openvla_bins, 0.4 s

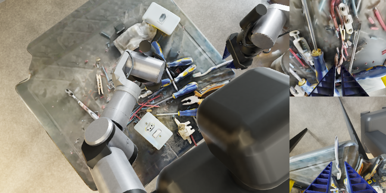R 291 -122 1279, -17 24 95, 34 92 -18, 30. L 38 -76 1298, 13 5 99, -25 -97 8, 14. Camera 1276, 0 -19 -98

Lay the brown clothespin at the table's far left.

128 128 128 128 128 128 74 127 125 119 128 128 128 22
